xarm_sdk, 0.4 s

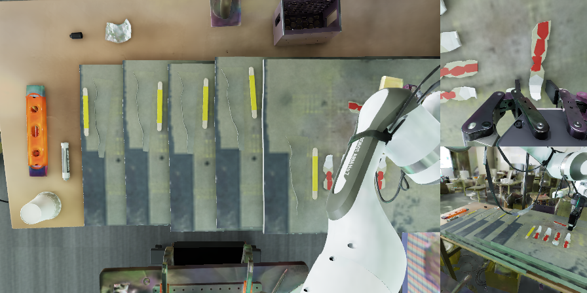R 630 -397 117, -2 3 -100, 98 -20 -2, 46. Camera 614 9 1046, -6 -1 -100, 2 -100 1
arm.set_servo_cartesian([630.4, -397.4, 117.1, -178.8, -1.6, 78.5])
arm.set_gripper_position(445)

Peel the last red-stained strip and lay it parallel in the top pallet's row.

arm.set_servo_cartesian([633.2, -405.3, 123.1, -179.6, -0.2, 77.3])
